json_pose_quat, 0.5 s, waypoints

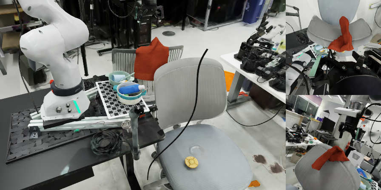R 450 191 444, -6 -20 -98, 98 -20 -2, 89. Camera 46 -797 849, 27 73 -63, 94 -35 0
{"arm": {"position": [0.450, 0.191, 0.444], "rotation": [0.060, 0.769, 0.631, -0.086], "gripper": 0.089}}

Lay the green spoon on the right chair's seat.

{"arm": {"position": [0.449, 0.193, 0.439], "rotation": [0.057, 0.760, 0.645, -0.065], "gripper": 0.088}}
